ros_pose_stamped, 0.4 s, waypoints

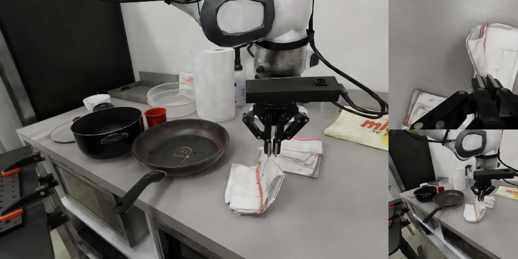R 627 -414 133, -1 0 -100, -68 73 0, 9. Camera 261 -674 408, 50 75 -44, 80 -59 -9
pose: {position: {x: 0.6273, y: -0.4141, z: 0.1334}, orientation: {x: 0.367, y: -0.930, z: 0.000, w: 0.004}}
gripper: {position: 0.0086}

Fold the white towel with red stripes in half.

pose: {position: {x: 0.6270, y: -0.4134, z: 0.1330}, orientation: {x: 0.370, y: -0.929, z: -0.003, w: 0.002}}
gripper: {position: 0.0001}
